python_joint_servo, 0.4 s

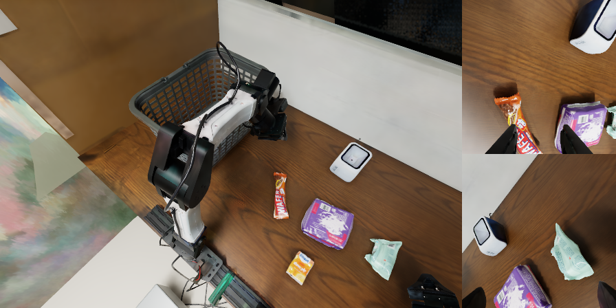R joints 2 30 29 -30 1 47, 244 -243 210, 86 1 -51, -35 -71 -61, 75. L joints 7 97 84 -52 28 -16, 406 224 206, 43 -41 -81, 16 -84 51, 31. Camera -30 69 755, 44 36 -83, 63 -78 0
right.servo_j([0.027, 0.519, 0.513, -0.527, 0.016, 0.823])
right.gripper.move(0.075)
left.servo_j([0.127, 1.696, 1.467, -0.909, 0.494, -0.272])
left.gripper.move(0.031)

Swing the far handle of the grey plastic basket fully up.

left.servo_j([0.179, 1.909, 2.101, -1.230, 0.278, 0.004])
left.gripper.move(0.032)
